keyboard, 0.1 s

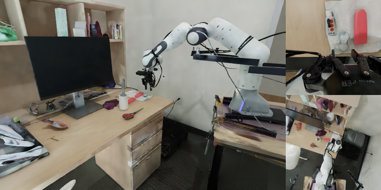R 53 456 1340, 3 100 -1, -77 3 64, 53. Camera 521, 0 36 93, 100 0 0

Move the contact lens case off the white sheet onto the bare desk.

> f3 x1
